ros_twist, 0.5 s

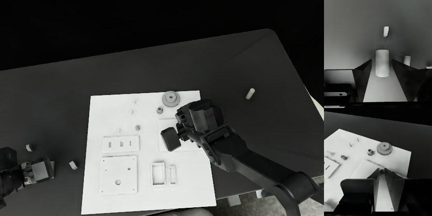R 443 -124 53, 68 20 -71, 27 -96 -1, 9. L 390 363 26, 41 4 -91, 11 -99 0, 48. Camera 154 7 758, 44 -10 -89, -21 -98 0

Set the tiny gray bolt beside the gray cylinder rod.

right_twist: {linear: {x: 0.056, y: -0.168, z: 0.035}, angular: {x: 0.00, y: 0.01, z: -0.37}}
right_gripper: {position: 0.002}
left_twist: {linear: {x: 0.016, y: -0.096, z: 0.083}, angular: {x: -0.01, y: -0.06, z: -0.16}}
left_gripper: {position: 0.029}
